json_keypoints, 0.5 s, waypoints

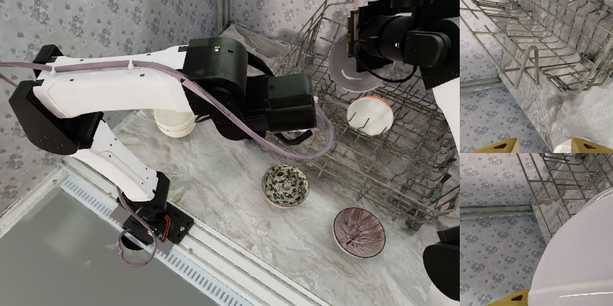R 384 73 375, 67 51 -54, -33 -45 -83, 11. L 217 161 290, 75 17 -64, -57 -33 -75, 29. Camera -127 9 706, 45 28 -85, 54 -84 1
{"right": {"points": [304.1, 11.0, 439.8, 388.9, 79.7, 387.7, 378.9, 65.9, 362.2]}, "left": {"points": [127.7, 140.4, 366.7, 203.2, 153.1, 271.1, 231.3, 169.2, 308.1]}}

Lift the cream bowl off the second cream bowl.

{"right": {"points": [409.2, 57.1, 326.7, 495.1, 123.8, 274.9, 492.7, 111.6, 259.2]}, "left": {"points": [165.2, 261.1, 334.2, 196.5, 276.4, 216.6, 226.9, 310.2, 240.2]}}
